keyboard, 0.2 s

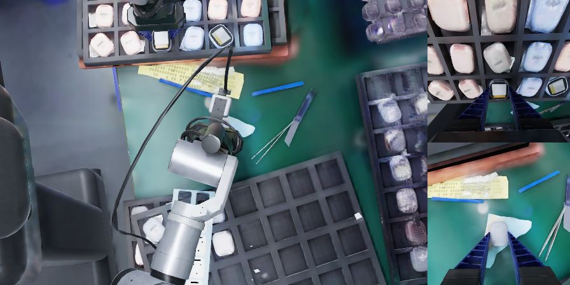R 15 1214 293, 11 85 51, 98 0 -22, 41. L -120 1127 492, 0 100 0, 100 0 7, 44. Camera 1232, 0 98 21, 100 0 0

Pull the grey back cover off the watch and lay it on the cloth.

R> d1 f1 z15 L> r1 z15
